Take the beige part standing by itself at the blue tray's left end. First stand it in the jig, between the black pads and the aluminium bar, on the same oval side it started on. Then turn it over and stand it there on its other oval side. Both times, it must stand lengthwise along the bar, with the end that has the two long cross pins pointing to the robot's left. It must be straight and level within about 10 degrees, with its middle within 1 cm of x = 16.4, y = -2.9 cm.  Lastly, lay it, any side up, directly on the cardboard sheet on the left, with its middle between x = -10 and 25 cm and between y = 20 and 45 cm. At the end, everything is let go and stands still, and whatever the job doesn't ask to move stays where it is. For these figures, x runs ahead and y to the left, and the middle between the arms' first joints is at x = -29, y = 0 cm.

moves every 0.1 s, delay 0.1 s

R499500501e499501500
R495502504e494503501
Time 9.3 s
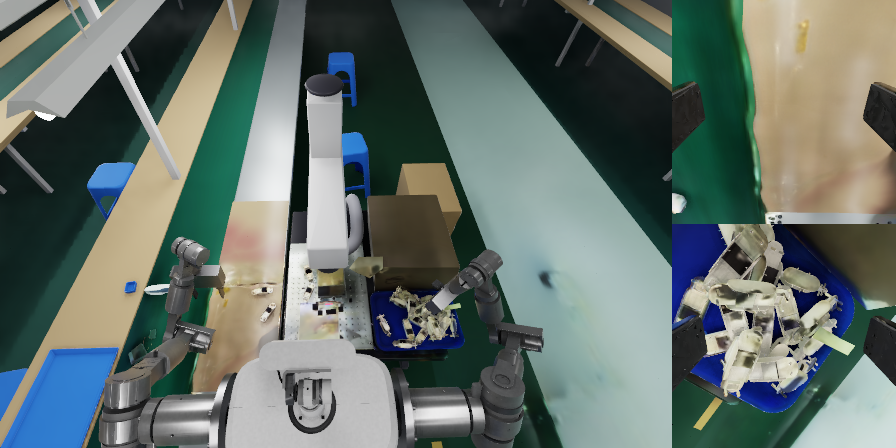C551 R593776384498597526577484562094e634762346 L378791395499600498600501503094e368769348

R491504507502500500500e489507502
R486506509503501500500e483510502
R482508512503501501500e478513503
R478509513503501501500e473515502
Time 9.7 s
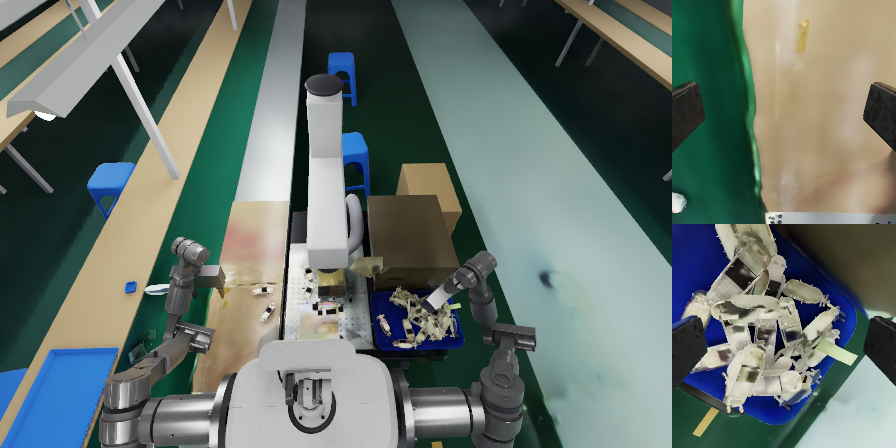C551 R589778387498596529577483561094e629765347 L378791395499600497600501503094e368769348

R475509513503502501500e468516502
R472510514504501501500e463518501
R471511513504502500500e459519498
R470511511503503500500e455519496
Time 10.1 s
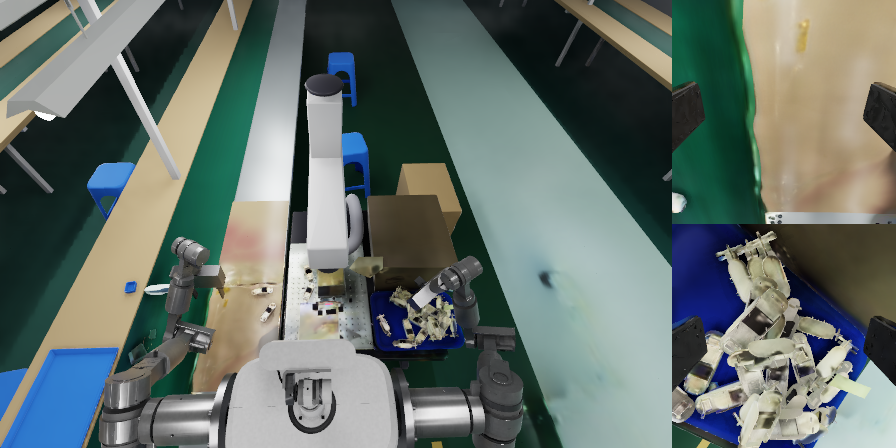C551 R577783393499594535579480558094e612773346 L378791395499600497600501503094e368769348

R469510508503503501500e453519493
R469511505502504501500e451518490
R470511502501504500500e448517487
R472510499501505500500e447515484
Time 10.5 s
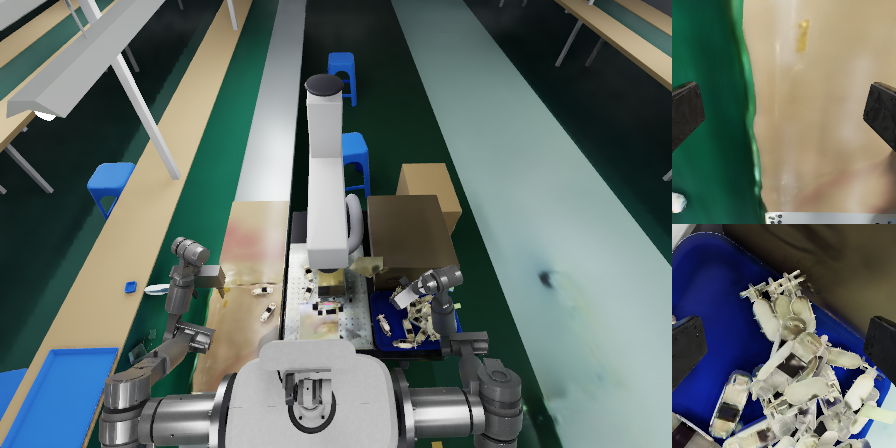C551 R566786395500592538581478554094e595780342 L378791395499600497600501503094e368769348

R473510495500506500500e447513481
R475510491499505500500e447510479
R478509488498505499500e448507477
R480509485497506499500e450504477
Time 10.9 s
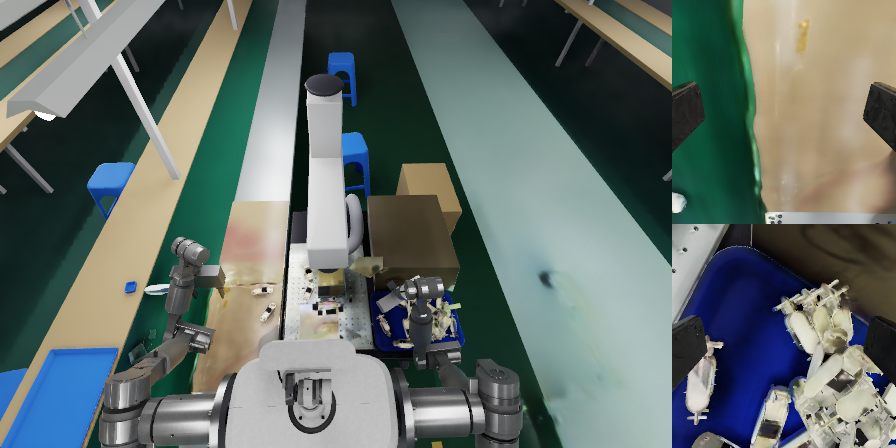C551 R556791393504592538585477547094e573785333 L378791395499600497600501503094e368769348

R482508482496506499500e453501476
R485507479495505498500e455498475
R487506478495505498500e458496475
R489505477495505499500e462495476
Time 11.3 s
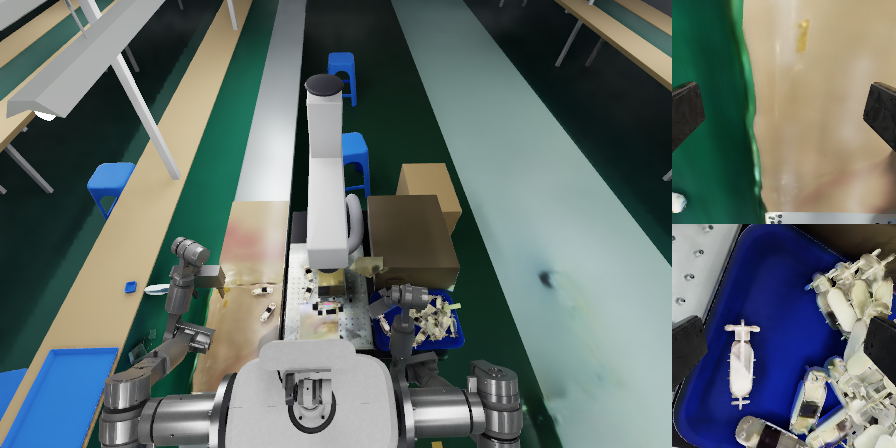C551 R550794385510594532588477541094e553785323 L378791395499600497600501503094e368769348

R490504477495504499500e467494478
R492503479495503498500e471493481
R494503481495503498500e476493484
R495502485496502499500e481494487
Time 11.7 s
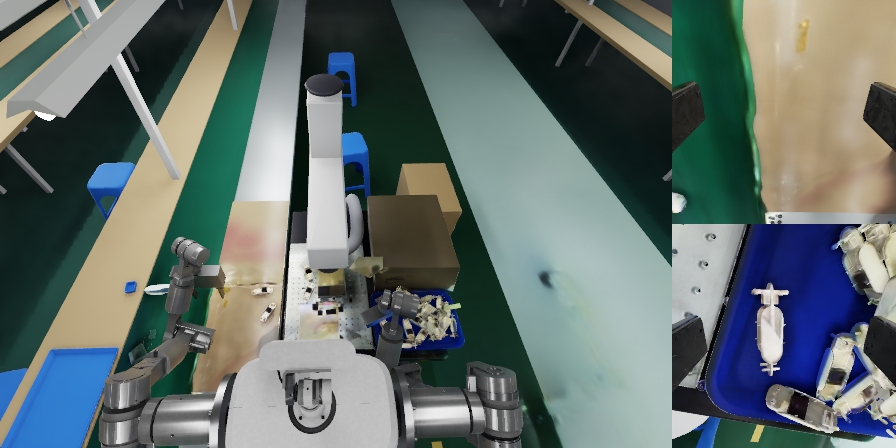C551 R547796375514596524590478537094e540783314 L378791395499600497600501503094e368769348

R496500489497501499500e486495491
R497500494e492497495
R498500498e497499498
hold
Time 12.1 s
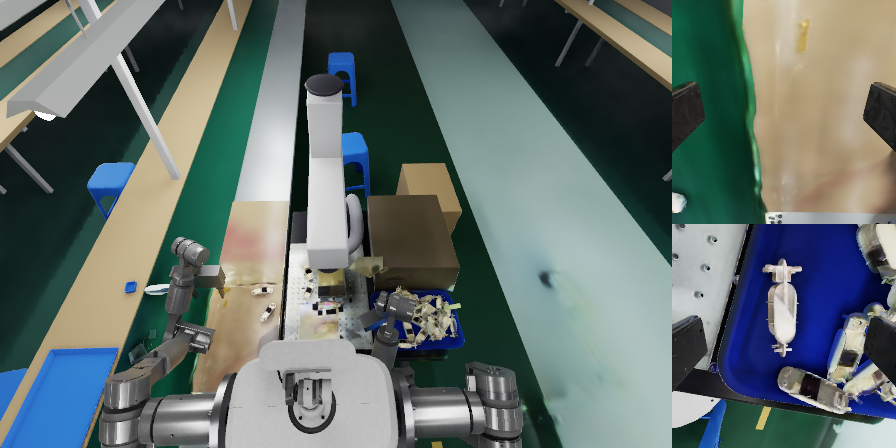C551 R546796371515597521590478537094e535781310 L378791395499600497600501503094e368769348

hold
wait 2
R499503501501500497460
R499507502502500495460
R499513503503500493463e520514495
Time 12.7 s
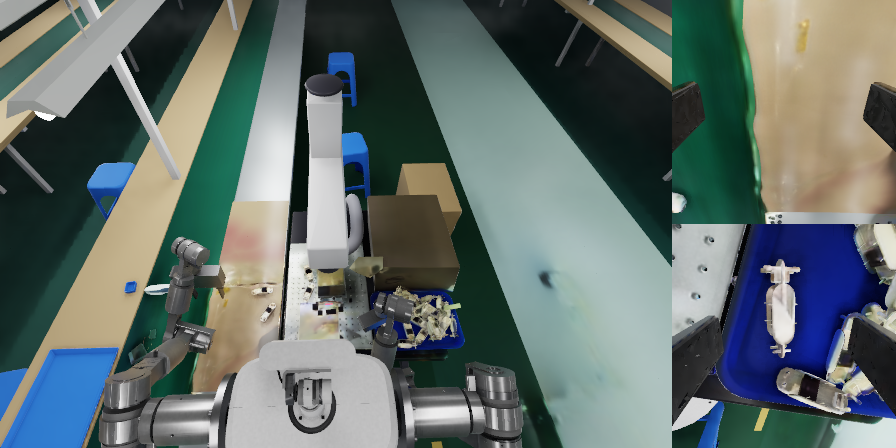C551 R546797371518596522590475536066e536782309 L378791395499600497600501503094e368769348

R500517504503501490478e527518496
R505520505502500493492
R505521505
R505518504e525511503
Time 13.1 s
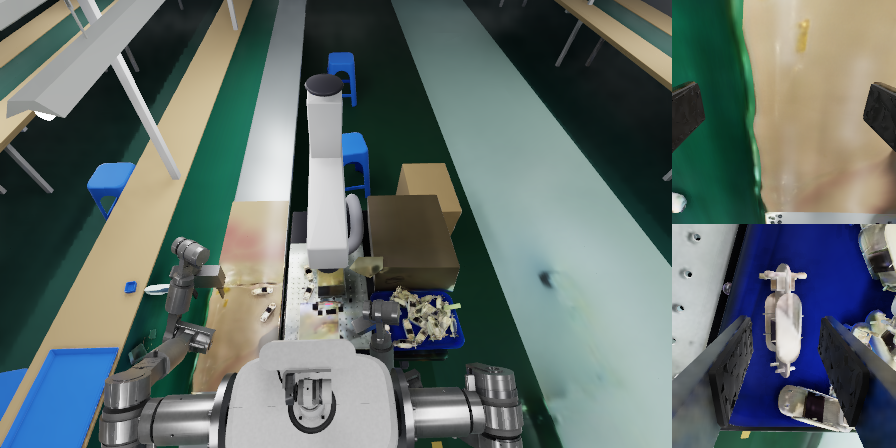C551 R546804373527593526587465535038e543787306 L378791395499600497600501503094e368769348

R505515503e529510509
R505511503
R503508503
R501504501e510502506
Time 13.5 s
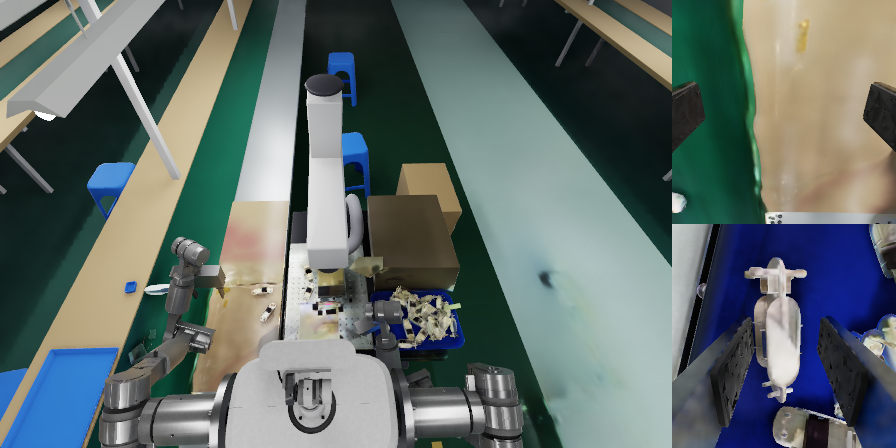C551 R548810375527593526587465534037e551791307 L378791395499600497600501503094e368769348

Re509502507
hold
hold
hold
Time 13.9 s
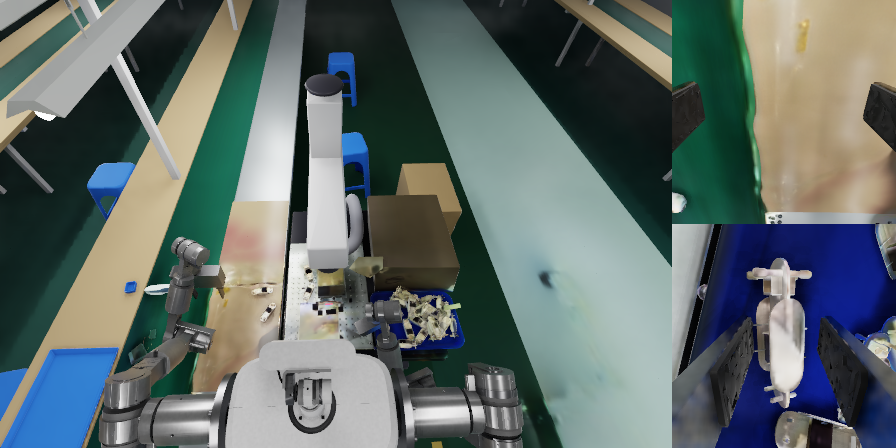C551 R548811375527593526587465534037e553792307 L378791395499600497600501503094e368769348

R500500500500500499495
R500500500500500499495
R500499500500500500494
R500500500500500500494
R500500500500500500494
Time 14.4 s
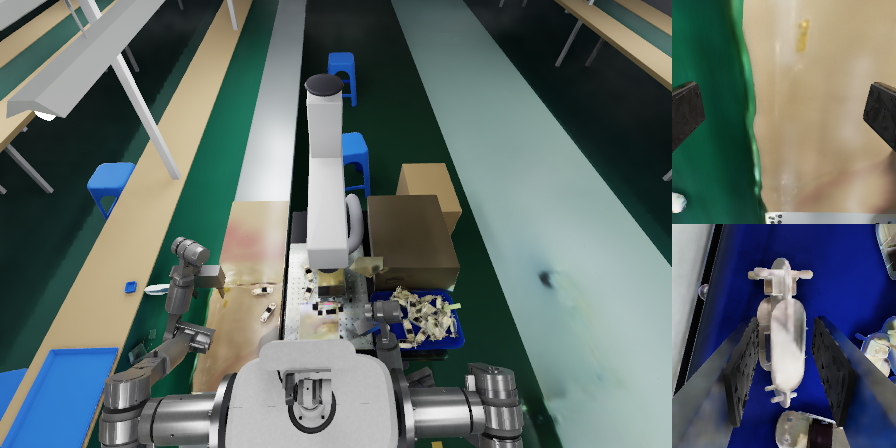C551 R548811375527593526587465534029e553791308 L378791395499600497600501503094e368769348

R500500500500500500494
R500500500500500500494
R500500500500500500494
R500500500500500500494
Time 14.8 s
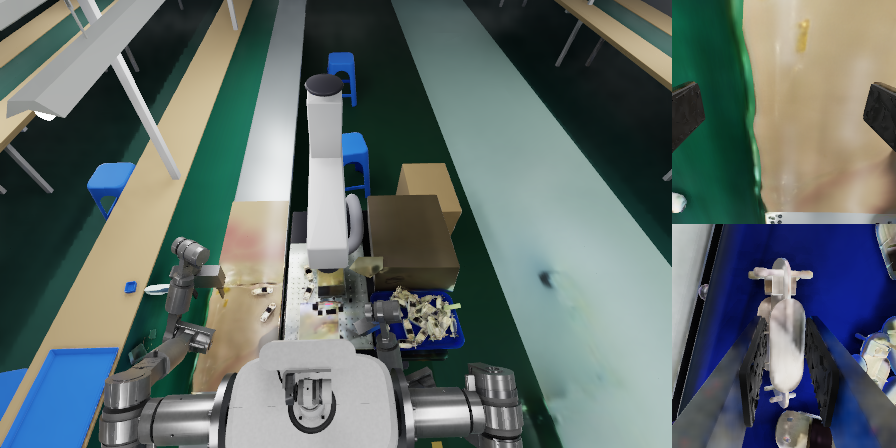C551 R548811375527593526587465534021e553791308 L378791395499600497600501503094e368769348

R500500500500500500494
R500500500500500500495
R500500500500500500495
R500500500500500500507
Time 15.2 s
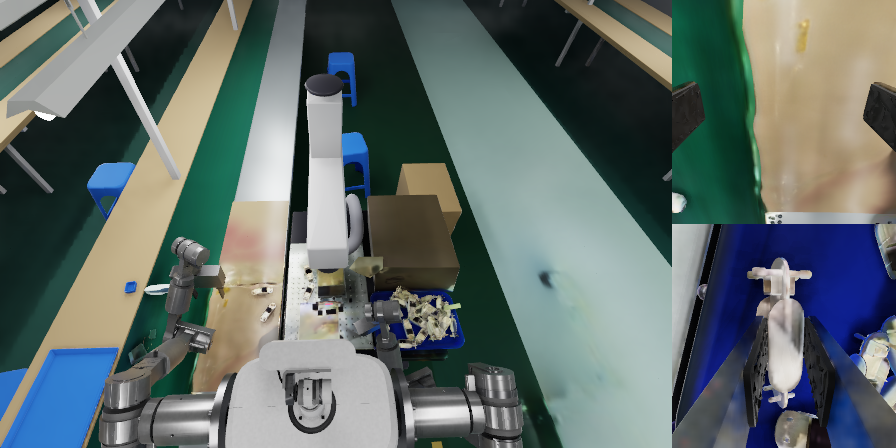C551 R548811375528593526587465534019e553791308 L378791395499600497600501503094e368769348

hold
hold
hold
R498488499503499500500
R496477497507498500500
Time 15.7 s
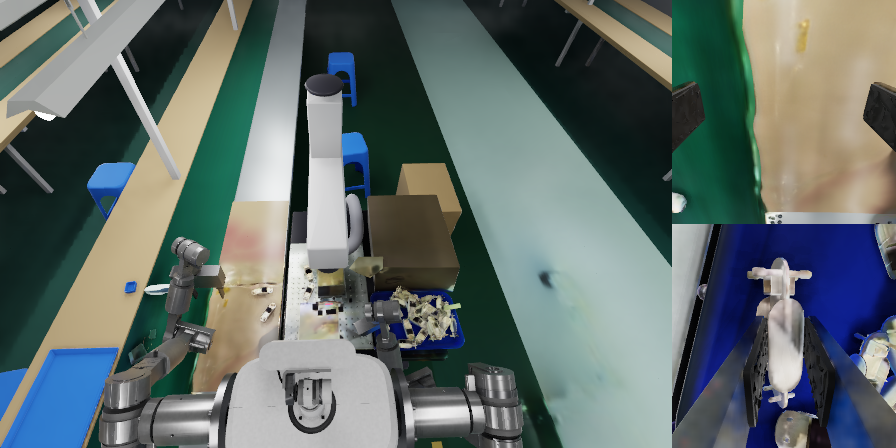C551 R548810375528592526587464534019e553791308 L378791395499600497600501503094e368769348

R484474500509492499500
R472473504508486499500e501497512
R461483509504481499500e501496517
R452494513501476498500
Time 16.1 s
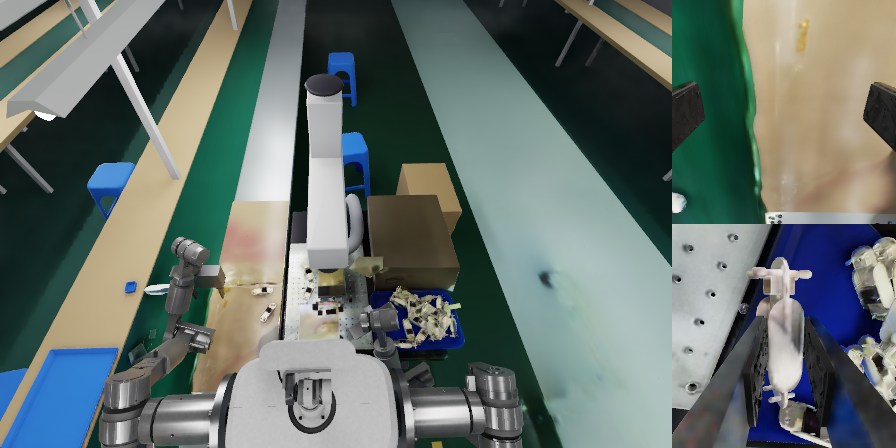C551 R539799375522589540581460543019e552791310 L378791395499600497600501503094e368769348

R454499513500475497500
R458500512499475498500
R462500511499475498500e508495521
R465500510500475497500e512495524
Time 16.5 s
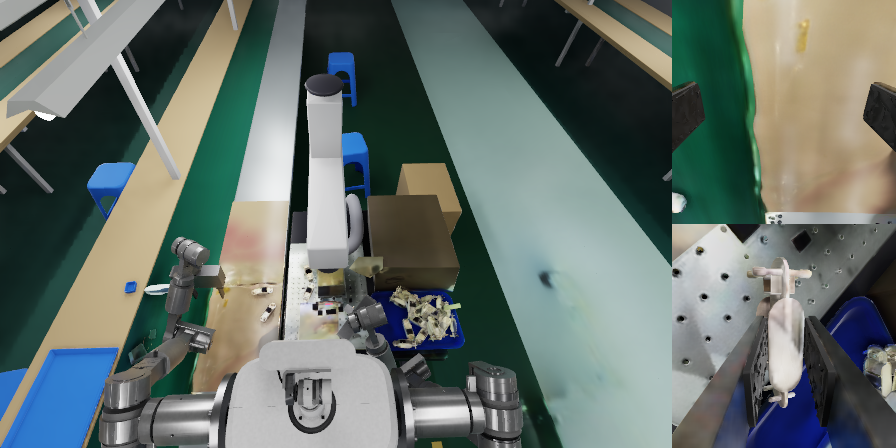C551 R520799380509588546557458570019e551789315 L378791395499600497600501503094e368769348

R469500510499474497500
R471500509499475497500
R473501509499477498500
R475502509499479498500e510494520
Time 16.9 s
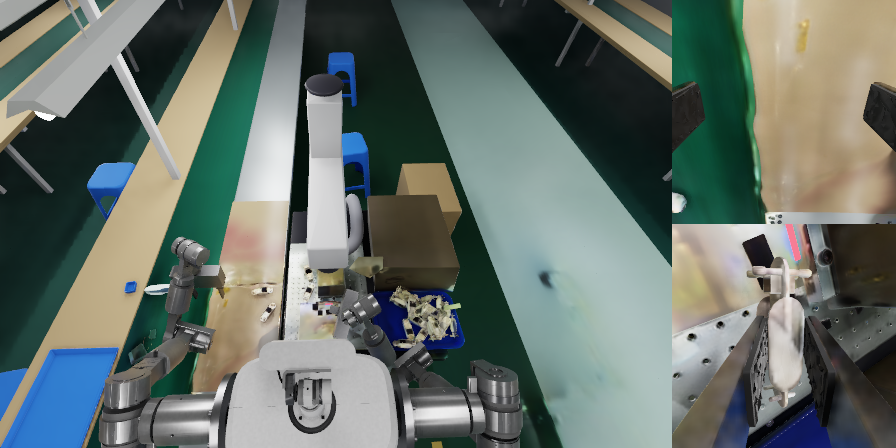C551 R505799383494589546524457587019e554787323 L378791395499600497600501503094e368769348

R478504510500482498500e512494520
R481506512500483498500
R484509513499487499500
R486511514500490499500
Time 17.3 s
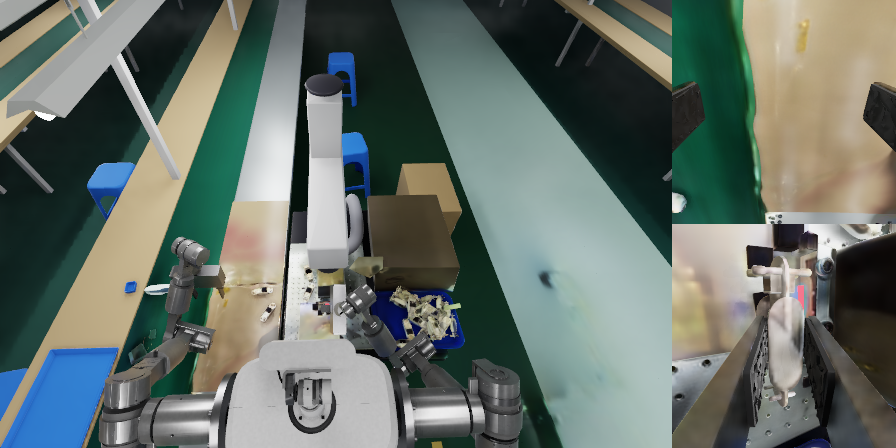C551 R496801388485589542498457590019e557784330 L378791395499600497600501503094e368769348

R492510511500494499500
R496509509e509498509
R498505505e508498507
hold
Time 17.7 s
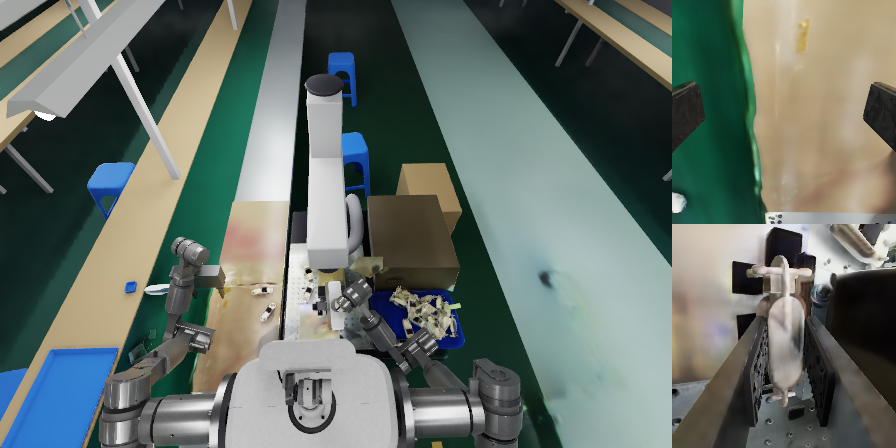C551 R492805392482590540491458590019e559783333 L378791395499600497600501503094e368769348

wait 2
R500500501
R500501502
R500501502
R501501502
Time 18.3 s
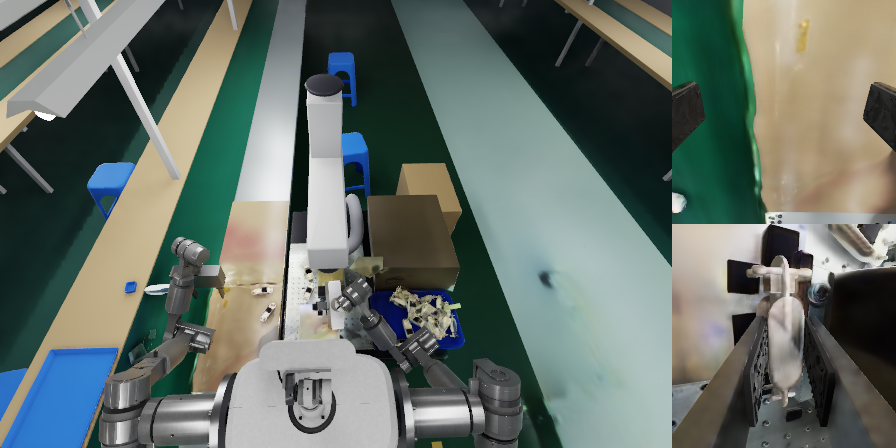C551 R492805392482590540491458590019e560783334 L378791395499600497600501503094e368769348

R500501502500500501500e508499506
R500501503e509498507
R501501503
R501501501
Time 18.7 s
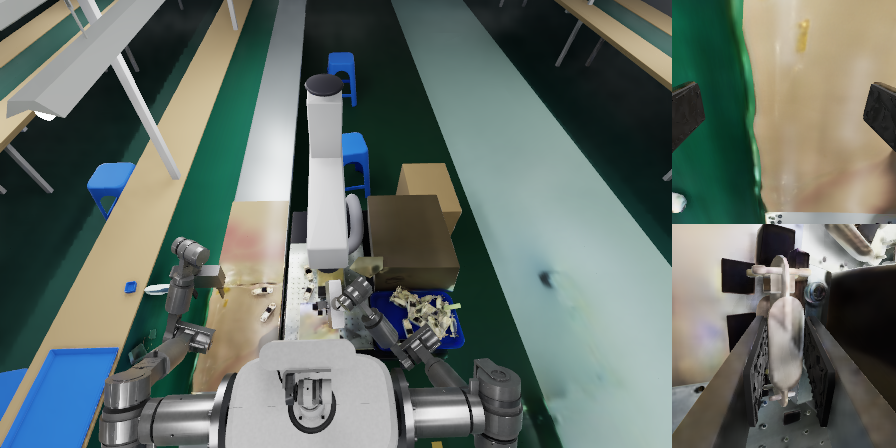C551 R492806393481590540491457590019e562783335 L378791395499600497600501503094e368769348

R500502501
R500502502
R500502501
R500502501e507499505
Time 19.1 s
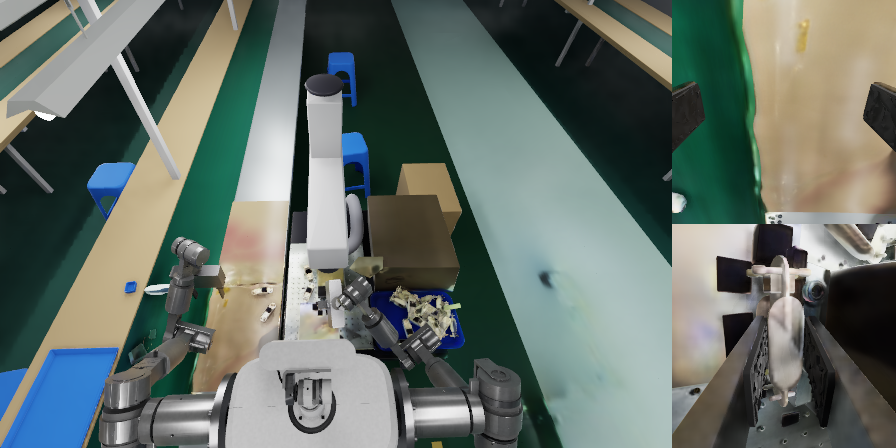C551 R492806394481589541491457590019e563783336 L378791395499600497600501503094e368769348

R500502501e508499505
R501501502
R500502501
R500502500
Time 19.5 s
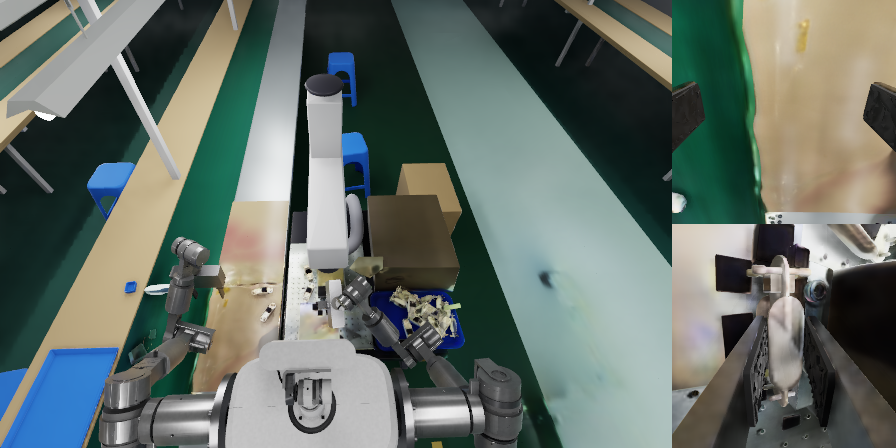C551 R492807394481589541491457590019e564782337 L378791395499600497600501503094e368769348

R500502500
R500502500
R500503500e507500503
R500503500e507499504
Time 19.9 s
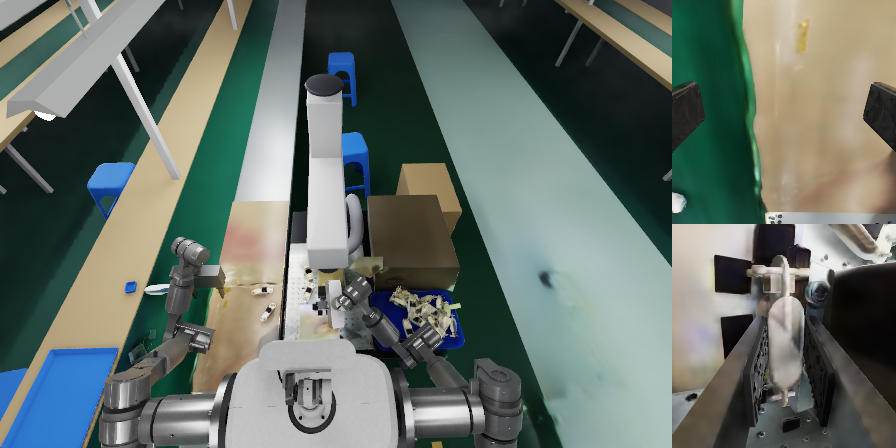C551 R492809394481590540491458590019e564782337 L378791395499600497600501503094e368769348

R501502501
R501502501
hold
R500502500
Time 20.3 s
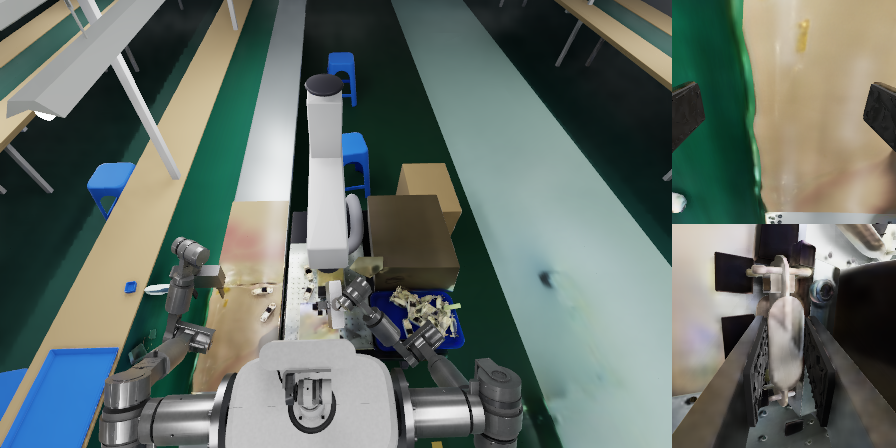C551 R492809394481589541491457590019e566782338 L378791395499600497600501503094e368769348

R500502500
R500500500
hold
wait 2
R500500500500500500515
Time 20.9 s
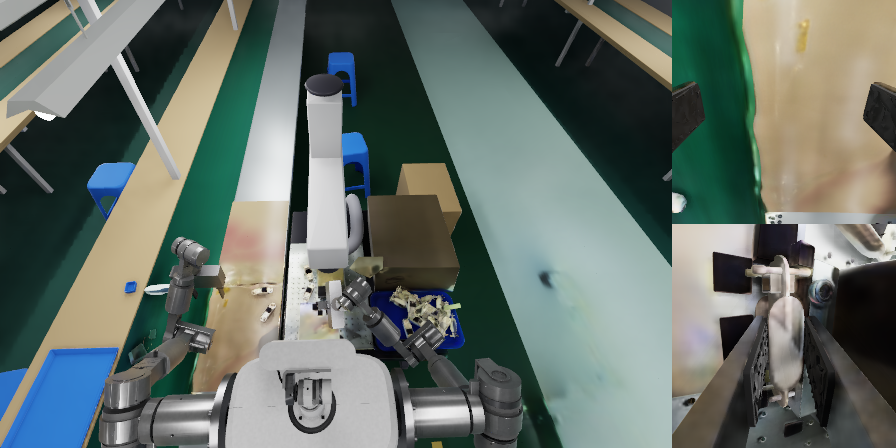C551 R492809395481589541491457590019e566782338 L378791395499600497600501503094e368769348

R500500500500500500515
hold
hold
hold
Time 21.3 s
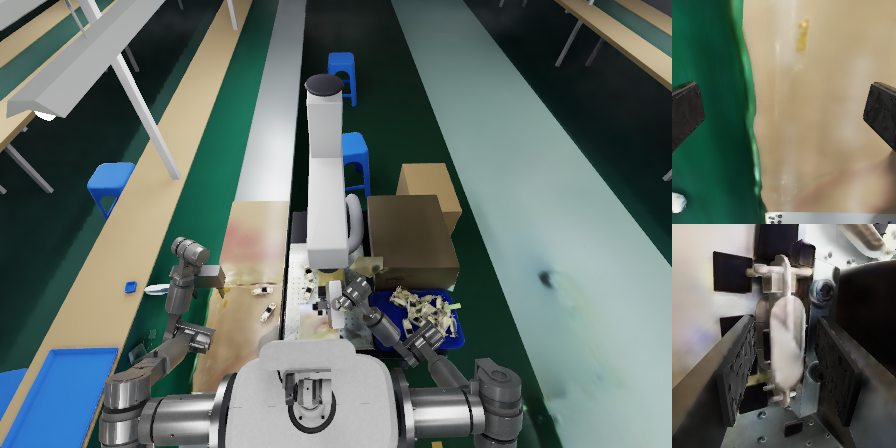C551 R492809394481589541491457590034e566782338 L378791395499600497600501503094e368769348

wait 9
R500501499
hold
R500500499500500500495
R500500499500500500495
R500500500500500500494
R500501500500500500494
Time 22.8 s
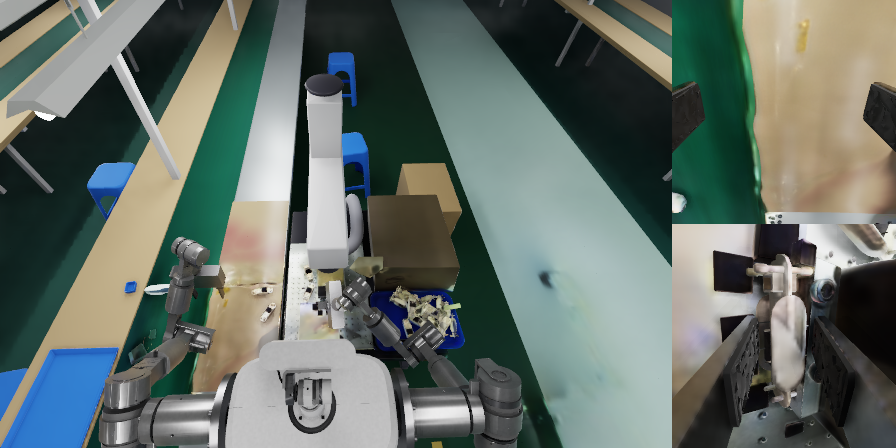C551 R492809395481589541491457590028e566782338 L378791395499600497600501503094e368769348

R500501499500500500494
R500500500500500500494
R500500500500500500494
R500500500500500500494
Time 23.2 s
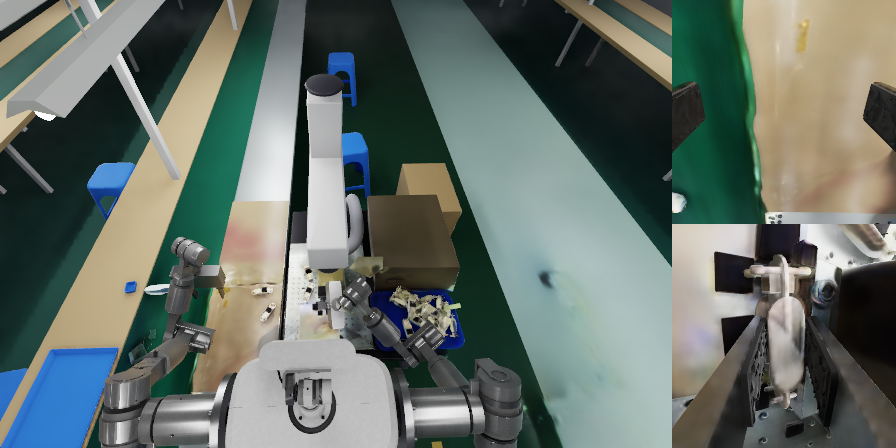C551 R492809394481589541491457590020e566782337 L378791395499600497600501503094e368769348

R500500500500500500494
R500500500500500500495
R500500500500500500495
R500500500500500500507
hold
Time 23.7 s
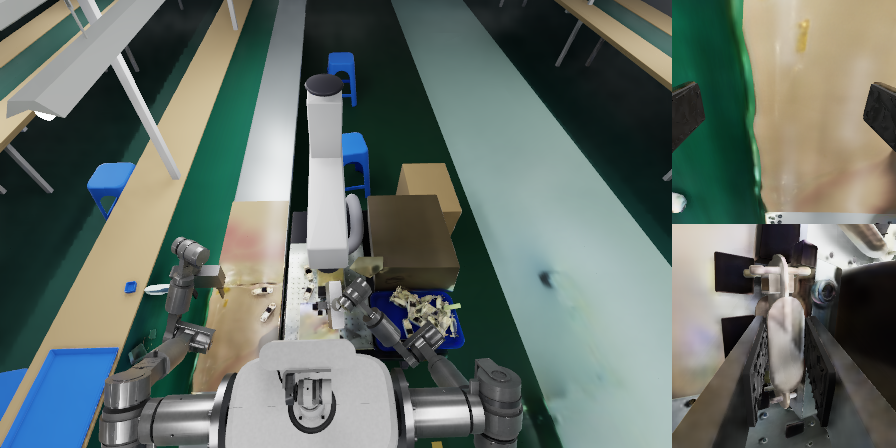C551 R492809394481589541491457590019e566782337 L378791395499600497600501503094e368769348

hold
hold
R500492498 L504499501501502496460
R500484497 L509499502502503491460
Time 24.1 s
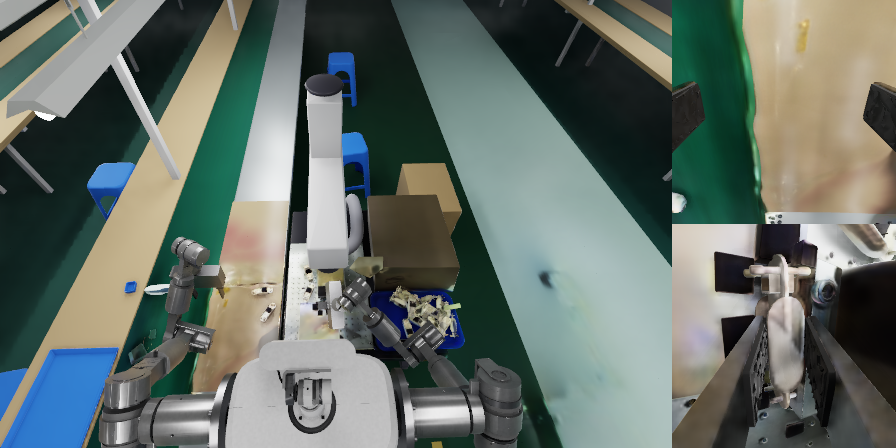C551 R493809394482590541491457590019e566782338 L378791395500600498600500502084e368769348

R498478490501499500500 L513498503504504487470
R496473483502497500500 L516497504505506484486
R487471484508491500500 L519497504505507481494e489506490
R479470488513485499500 L521497504505507480500e488507488
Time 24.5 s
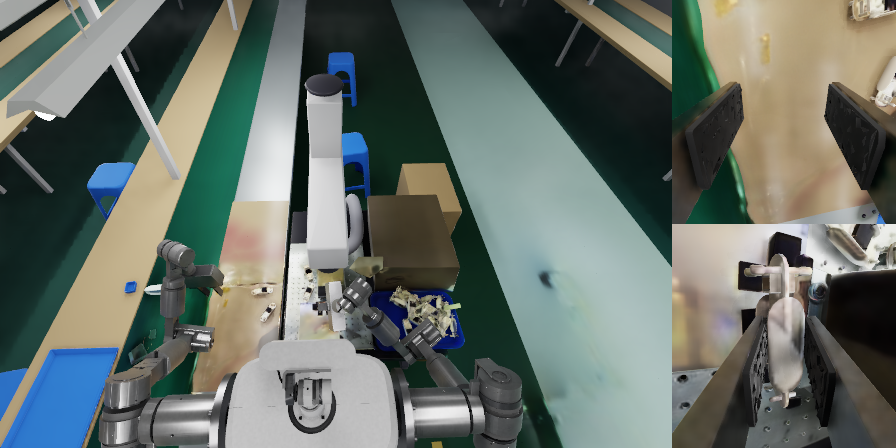C551 R492800389481588543488455588019e564780340 L384789397522598504597479493046e368771345

R478473492515482499500 L522497502505508479500
R478476495516481499500 L523496502506508478500
R481481496516481499500e517496512 L524496502506508478500
R485485498516481499500e523497511 L525496502506508478500
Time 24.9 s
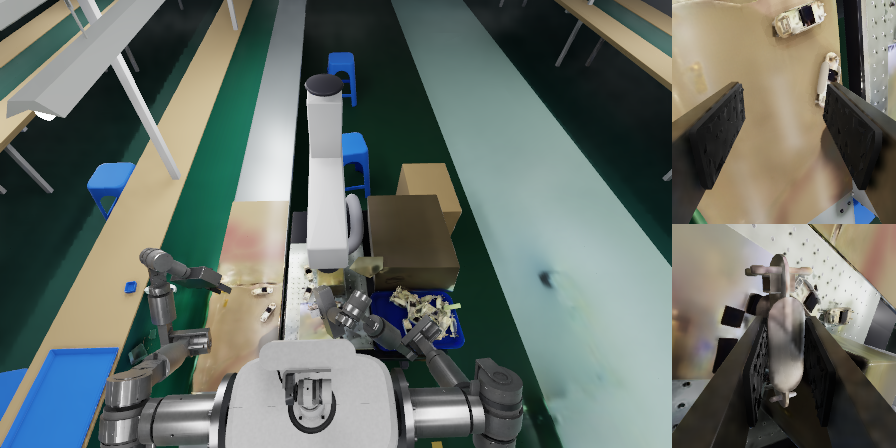C551 R482788385467577555466437569019e566779343 L394788398552585508584450478045e367775340

R488487499516481498500 L525495501506507478500
R489487498515481499500 L525495499505507478500
R489488498515481499500 L526495498505508478500
R490489498516481499500 L527494498506508478500
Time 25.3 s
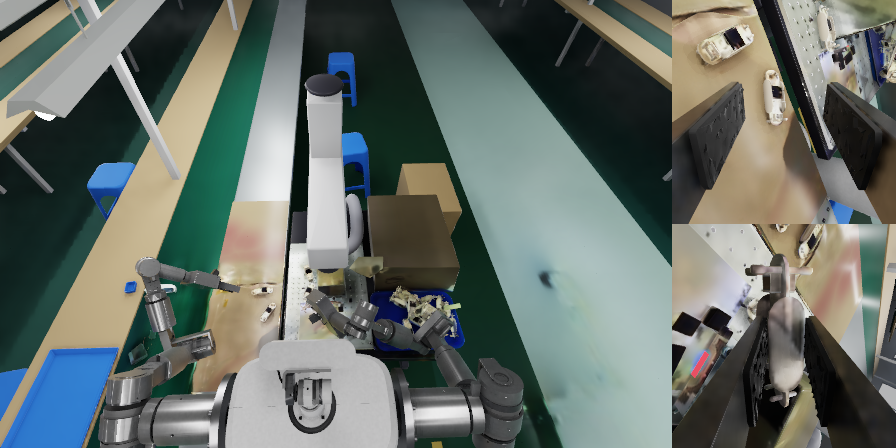C551 R476782384451564560449424539019e577778347 L405785399578562507560429463045e370779336

R490489498516481499500e530503498 L527494497506508477500
R491489498516481498500e529504495 L528494496505508477500
R491490497515481499500 L529494495505508478500
R491490498515481499500 L530494494506508478500
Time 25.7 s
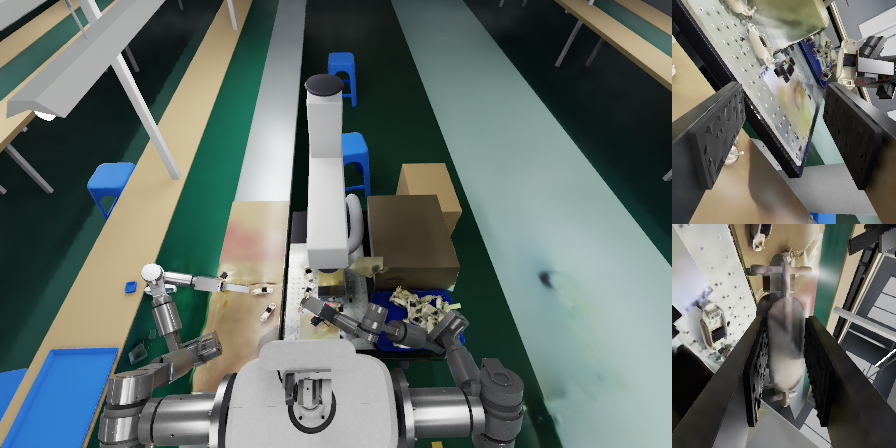C551 R471777383434550556441419502019e590778348 L418783398595531501527418449045e376782333

R491490499516482499500e529497498 L531493492506508478500
R492491499516482499500e526500495 L531492491505508478500
R493493497513483500500 L532493489505508479500
R493492498512484500500 L532493488505507480500
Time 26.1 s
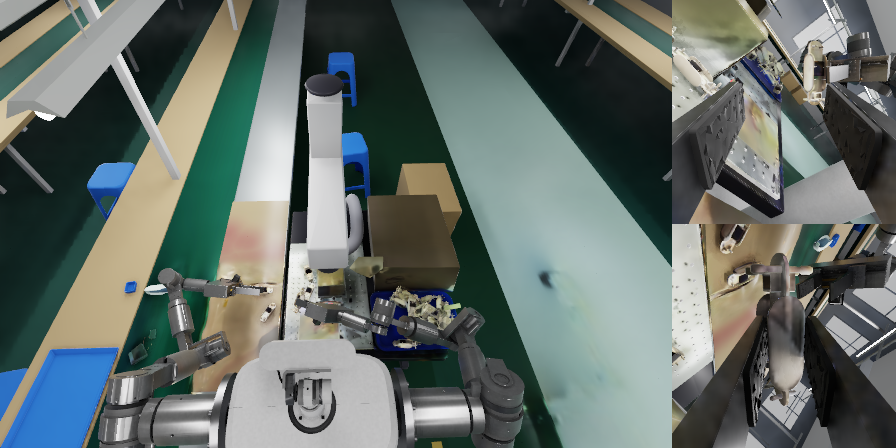C551 R467772381419537545446424465019e602775349 L431780394600499490493420440045e383782333

R494492499512486499500e515490506 L530493488504507482500
R495493500510488499500e509496501 L528494487504506483500
R496496499507491500500 L525494488503505486500
R497496499506492500500 L522495489503505488500
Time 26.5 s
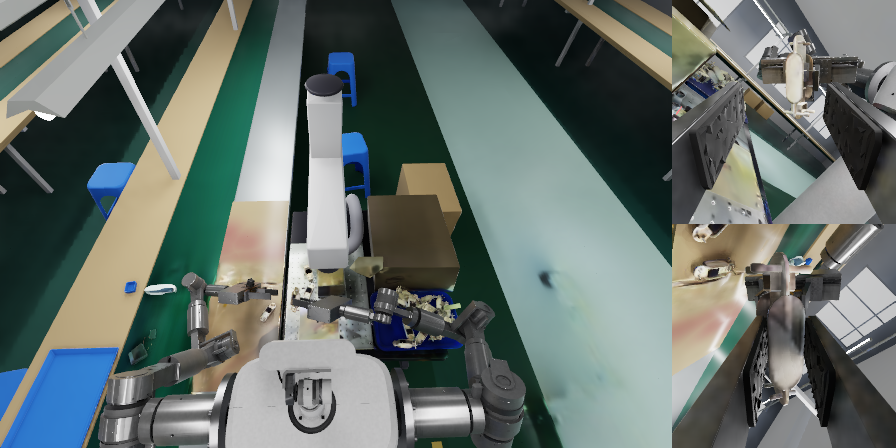C551 R464769380411531533455432443019e609770353 L444777389594474480467430436045e391782334

R497497499505494499500 L518496490503504490500
R498497501504496499500e498508493 L515496491502503493500
R499499500502498500500e496513489 L508498495501501496500e500501499
L502499499e496502498
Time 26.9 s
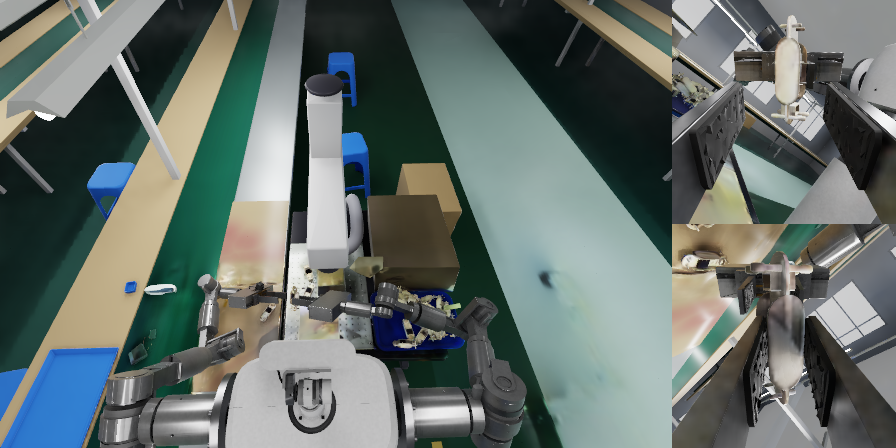C551 R464768381409530529459437434019e611767355 L451775385589463474455438435045e395780336

hold
hold
hold
L510497497499498501492
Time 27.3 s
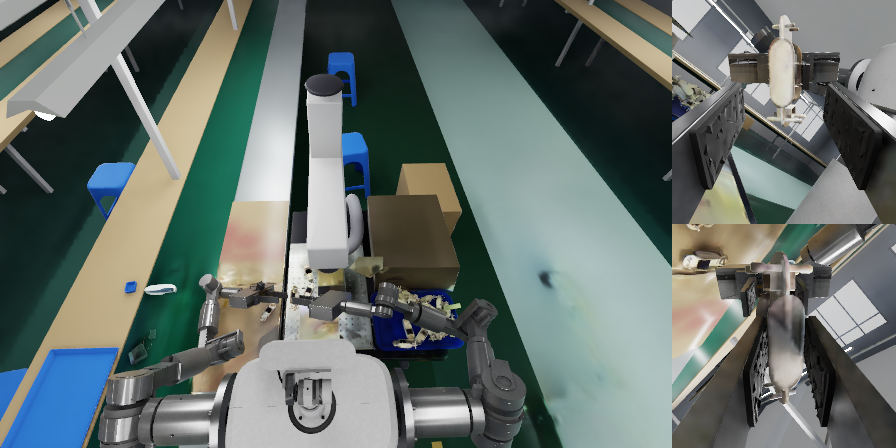C551 R464768381409530529459436435019e611769354 L451775385589462474454439435045e395781335

L520494494498497501492
L521493492498498500500
L519493493499498500500
L515494496e503508487
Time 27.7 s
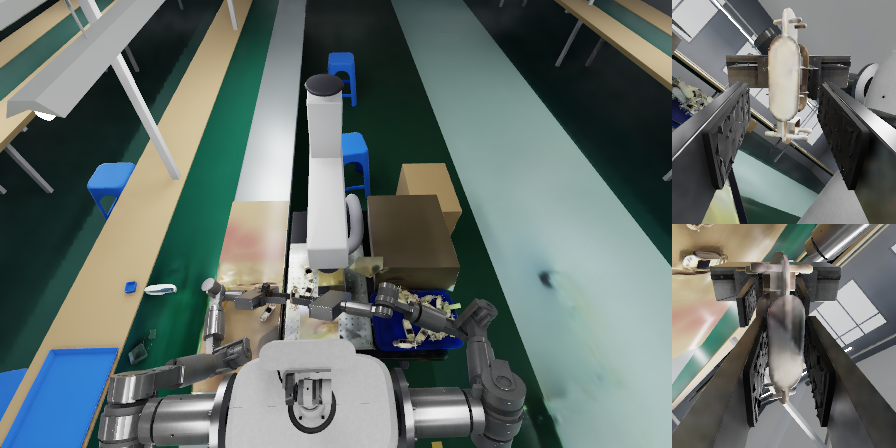C551 R464768381409530529459436435019e611769354 L458772383590463477457437435038e402784329

L511496497e495507491
L504499498
hold
hold
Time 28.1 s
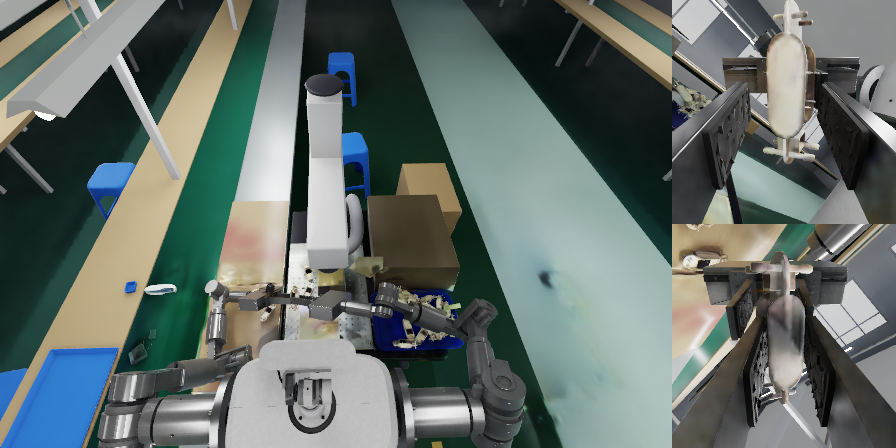C551 R464768381409530529459436435019e611769354 L462771382590463478458437435038e403786326

hold
L500500500500500500495
L500500500500500500495
L500500500500500500494
L500500500500500500494
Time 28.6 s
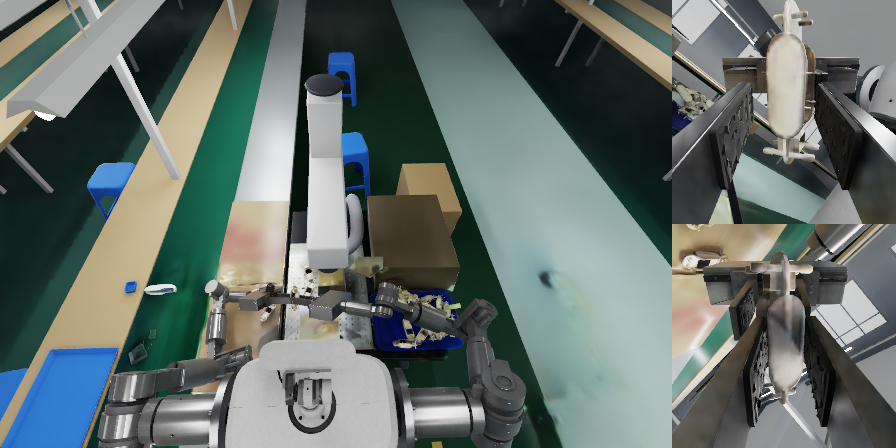C551 R464768381409530529459436435019e611769354 L462771382590463478458437435033e403786326

L500500500500500500494
L500500500500500500494
L500500500500500500494
L500500500500500500494
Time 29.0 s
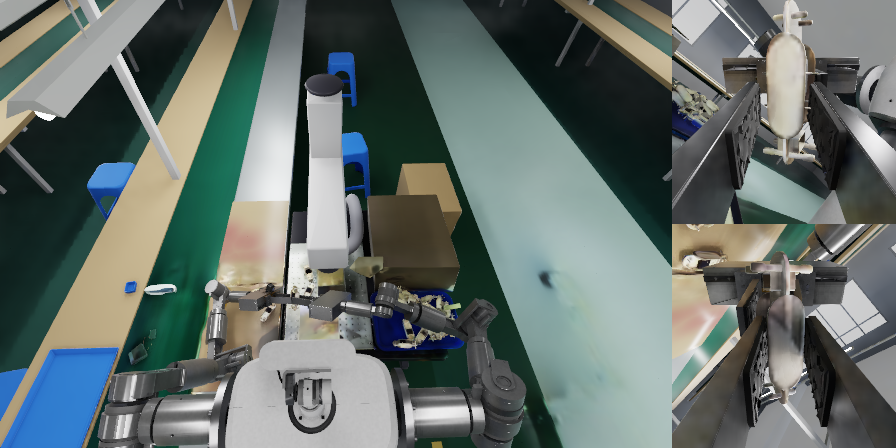C551 R464768381409530529459436435019e611769354 L462771382590463478458437435025e403786326

L500500500500500500494
L500500500500500500494
L500500500500500500494
L500500500500500500495
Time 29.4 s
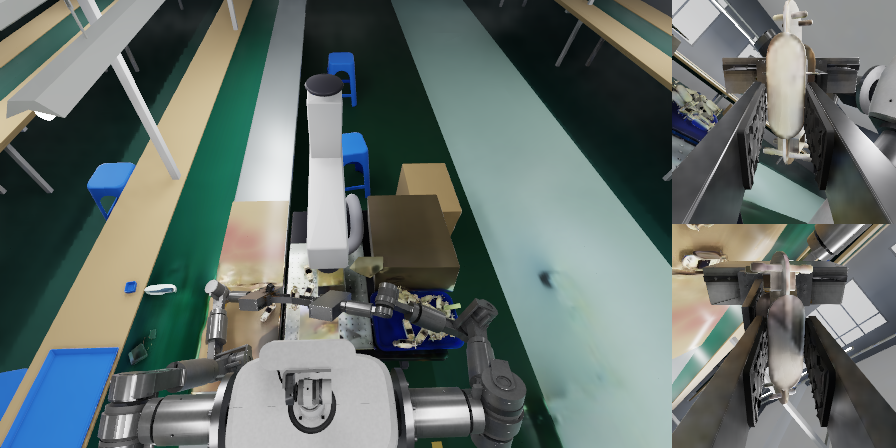C551 R464768381409530529459436435019e611769354 L462771382590463478458437435019e403786326

L500500500500500500495
L500500500500500500507
hold
hold
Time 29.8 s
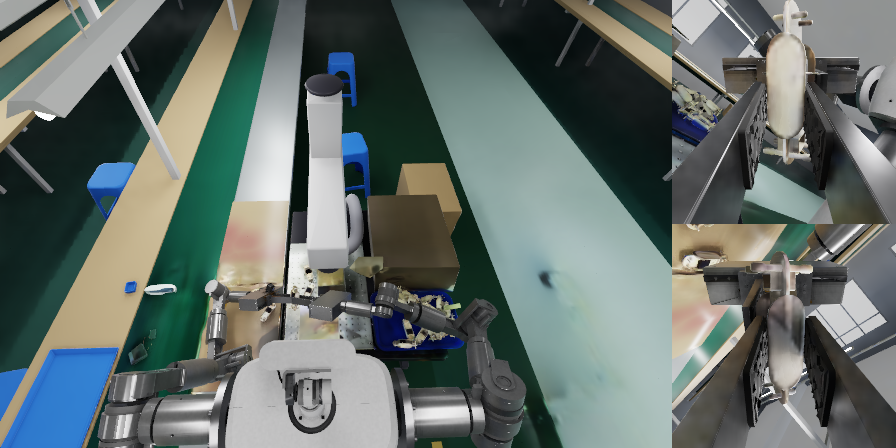C551 R464768381409530529459436435019e611769354 L462771382590462478458437435019e403786326

hold
R500500500500500500518
R500500500500500500518
R500500500500500500505
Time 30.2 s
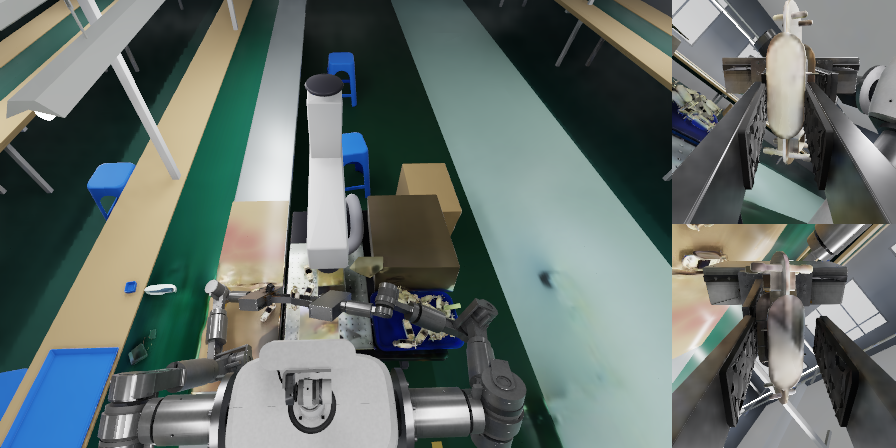C551 R464768381409530529459436435034e611769354 L462771382590463478458437435019e403786326

hold
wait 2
R511497497
R522494495499499499500
R533494497498498496500 L503502500503500504500
